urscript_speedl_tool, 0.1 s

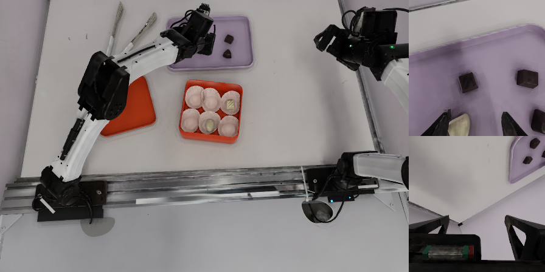R 360 706 524, -17 73 66, -87 -42 24, 90. L -5 837 652, 20 70 68, 96 0 -29, 51. Camera 890, 0 94 34, 100 0 0

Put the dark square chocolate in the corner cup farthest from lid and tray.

speedl(in_tool([0.000, 0.000, 0.000, 0.00, 0.00, 0.00]), a=5) # right
rq_move(0) # right
speedl(in_tool([-0.014, -0.011, 0.031, 0.00, 0.00, 0.00]), a=5) # left
rq_move(109) # left
